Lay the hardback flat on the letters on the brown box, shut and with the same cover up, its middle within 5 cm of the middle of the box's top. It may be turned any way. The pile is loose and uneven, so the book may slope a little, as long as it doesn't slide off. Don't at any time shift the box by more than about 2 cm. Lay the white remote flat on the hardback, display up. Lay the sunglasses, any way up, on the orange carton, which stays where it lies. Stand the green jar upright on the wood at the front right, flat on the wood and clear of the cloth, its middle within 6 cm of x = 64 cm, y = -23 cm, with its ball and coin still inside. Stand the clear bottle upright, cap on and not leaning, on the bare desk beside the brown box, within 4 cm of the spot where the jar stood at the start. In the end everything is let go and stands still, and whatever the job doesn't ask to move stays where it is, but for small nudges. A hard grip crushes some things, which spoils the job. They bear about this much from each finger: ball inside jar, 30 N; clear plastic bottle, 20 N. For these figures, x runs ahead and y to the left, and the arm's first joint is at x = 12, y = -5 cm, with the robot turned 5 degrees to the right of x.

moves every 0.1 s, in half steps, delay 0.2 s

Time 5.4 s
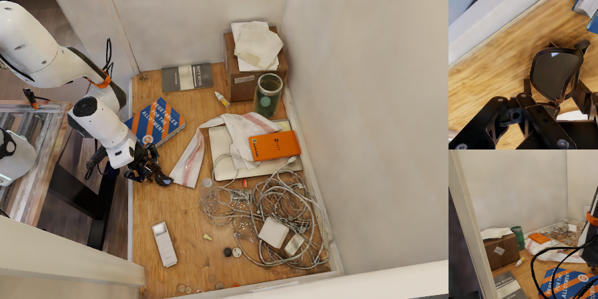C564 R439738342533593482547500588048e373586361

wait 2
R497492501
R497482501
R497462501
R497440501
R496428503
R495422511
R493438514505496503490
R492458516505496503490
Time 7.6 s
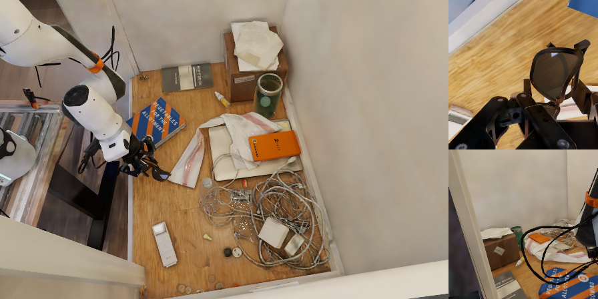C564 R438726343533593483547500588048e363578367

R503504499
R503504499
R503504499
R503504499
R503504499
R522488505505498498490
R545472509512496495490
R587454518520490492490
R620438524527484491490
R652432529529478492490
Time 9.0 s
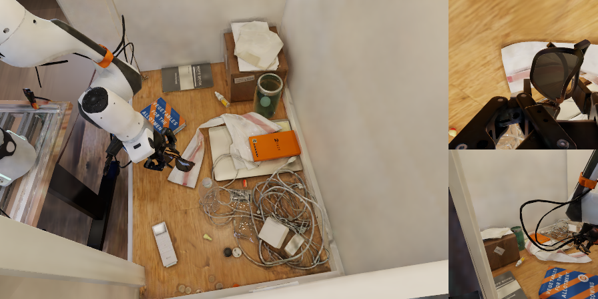C564 R467714351538592506532481593048e365579361

R692504534497462501490
R696522531490462502490
R700532531487462500490
R699538528483464498490
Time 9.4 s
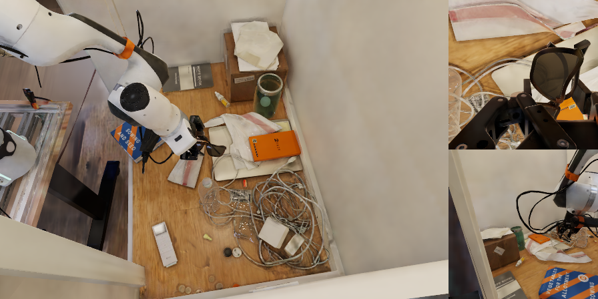C564 R492710358536593513514481597048e375588362

R698542530479466496490
R691544526479468493490
R684542527479472489490
R668542523481478488490
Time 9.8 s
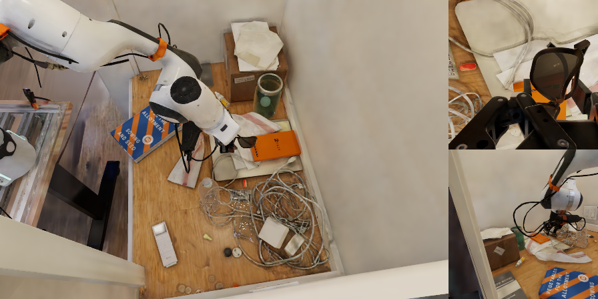C564 R514713363535593512497489599048e386603364

R654540521485482486490
R623544509489490487490
R598550501492494489490
R566554494496500494490
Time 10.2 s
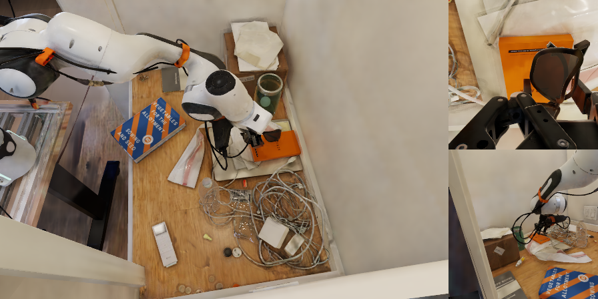C564 R534717368539592508484498599048e395623366

R546554490
R530542486
R521532486
R516516486
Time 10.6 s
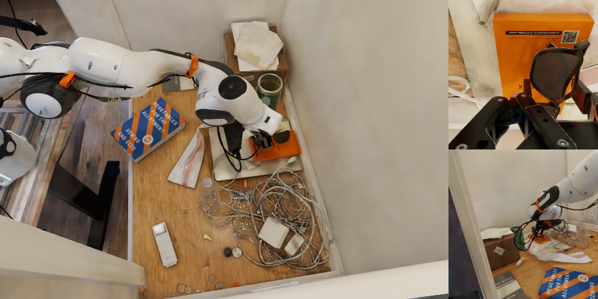C564 R541726369541591508482500598048e399639364

R512506486
R510502485
R507500481
R506502480
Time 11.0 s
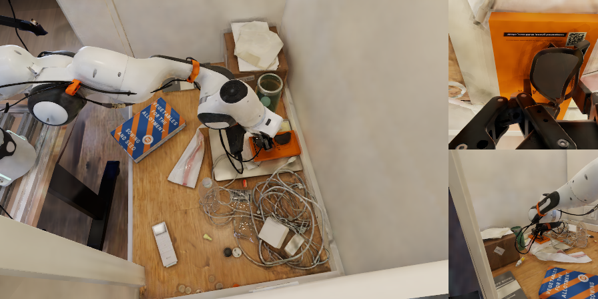C564 R542727370541591508481500598048e399643363

R506504480
R504504484
R503504490
hold
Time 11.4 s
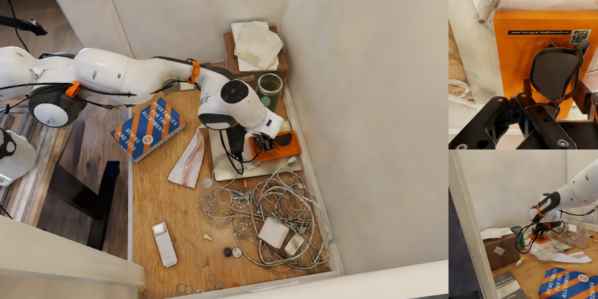C564 R542727368541591507484500599048e399644362

hold
R500498504
R500498504
hold
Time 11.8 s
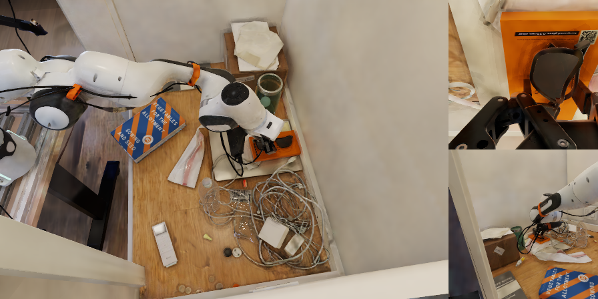C564 R543727367541591507484500599048e399645362

hold
hold
hold
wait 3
R498500499500500500525
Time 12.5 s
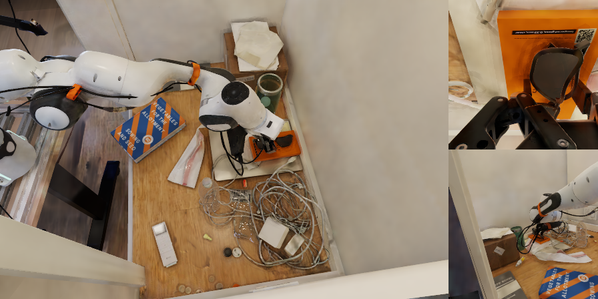C564 R543727368541591507484500599048e399645362

R498500499500498500525
R498500499500500500525
R498500499498500499518
R498500499498498499508
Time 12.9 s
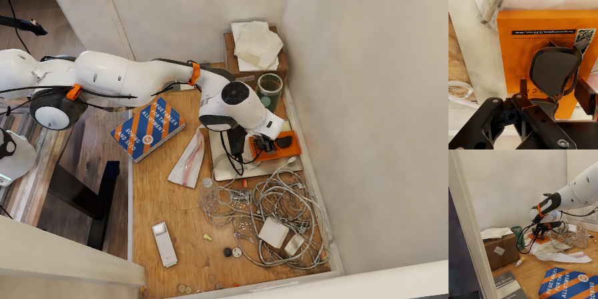C564 R543727368541591507484500599065e399645362

hold
hold
hold
hold
hold
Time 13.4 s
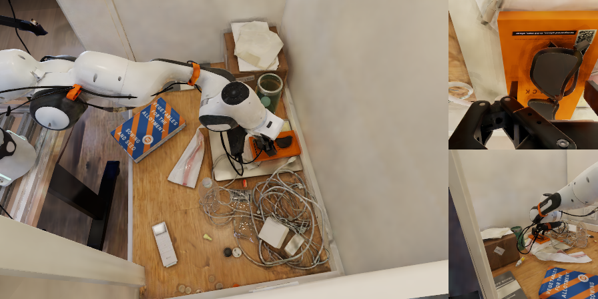C564 R542728368541591507484500599073e399645362

hold
R499496502
R497484501
R496476500
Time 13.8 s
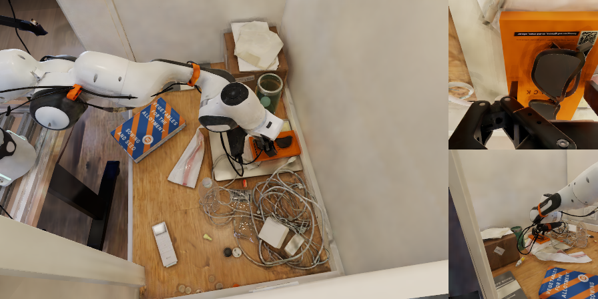C564 R543727367542591507483501599073e399644362

R483452498504500505500
R470432498508500506500
R433420495517496515500
R398416493525492526500
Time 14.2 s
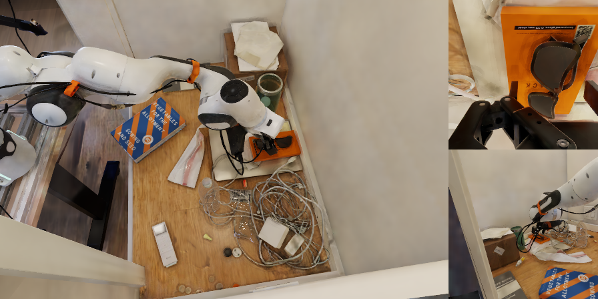C564 R542723367542591507483500599073e399638362

R351434488533490537500
R317450484536488543500
R294468481539488542500
R285482481540488541500
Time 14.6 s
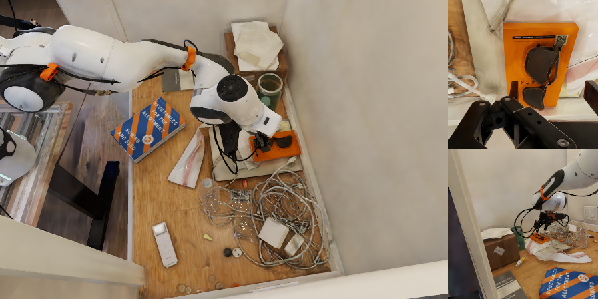C564 R525712365526594521479485597073e394617359

R282490482541492539500
R287494481541494534500
R295494480541498530500
R300492478543502526500
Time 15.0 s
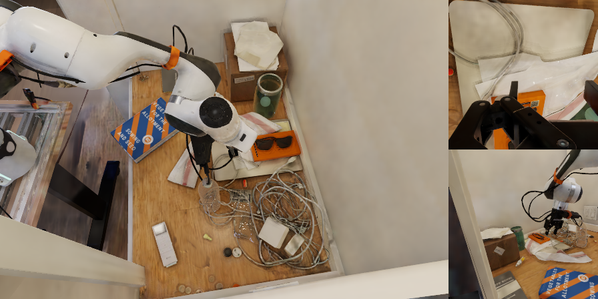C564 R498713363508593536478466591073e386600353

R307490477544506523500e426424437
R314490476545510521500
R320490475545516517500
R326490476546520515500
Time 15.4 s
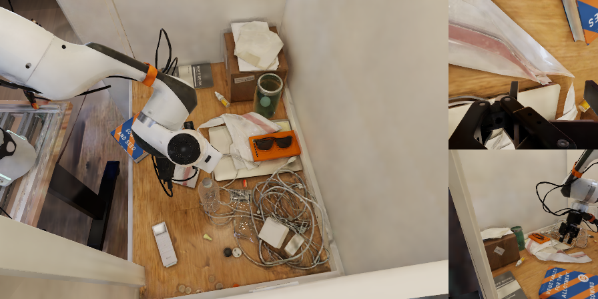C564 R463716360493582556485443581073e376588345

R330494480548526511500
R337496484549532510500
R344506492550536508500
R352512498549540505500
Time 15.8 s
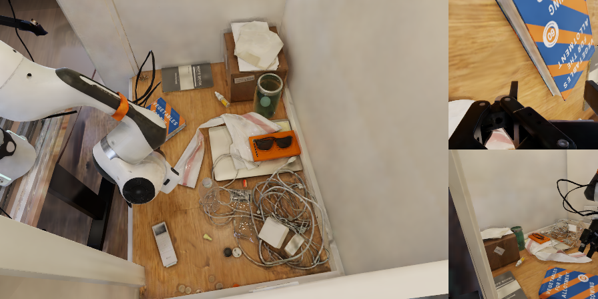C564 R433718359492567574498425567073e368583337

R369528514547540500500
R386542525546540494500
R418556532539536489500
R444570534534532486500
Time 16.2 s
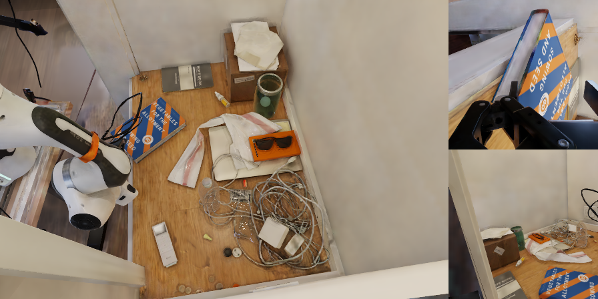C564 R409723363502550587508413549073e365582331

R478568525525526486500
R503564515518522487500
R528544499512516490500
R544526484507514490500
